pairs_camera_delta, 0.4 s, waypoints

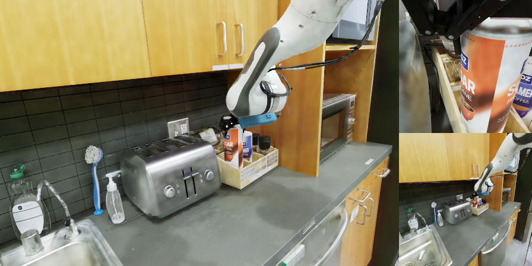R 134 1 963, -15 65 75, 93 -17 34, 77. Camera 481, -8 -96 -26

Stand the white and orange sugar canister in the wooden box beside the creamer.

position x=+4 y=+46 z=+19 rotation rx=-0.6 ry=+0.1 rz=-0.5 grip=-40
